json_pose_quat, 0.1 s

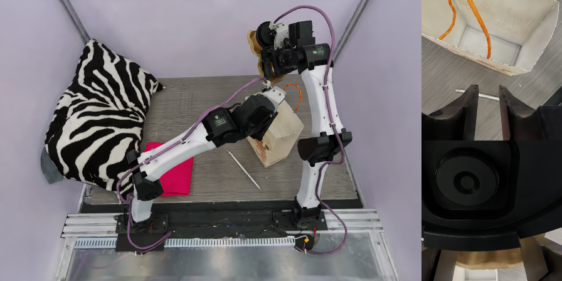R 476 -202 335, 69 30 -66, 39 -92 -1, 63. L 245 -140 321, 61 -55 -57, -68 -73 -2, 24. Camera -170 9 952, 50 2 -87, -1 -100 -3
{"right": {"position": [0.476, -0.202, 0.335], "rotation": [0.088, -0.893, -0.180, -0.402], "gripper": 0.063}, "left": {"position": [0.245, -0.140, 0.321], "rotation": [0.161, 0.822, -0.330, 0.435], "gripper": 0.024}}

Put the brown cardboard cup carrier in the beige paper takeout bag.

{"right": {"position": [0.475, -0.202, 0.357], "rotation": [0.090, -0.879, -0.179, -0.433], "gripper": 0.087}, "left": {"position": [0.245, -0.141, 0.327], "rotation": [0.162, 0.819, -0.324, 0.444]}}
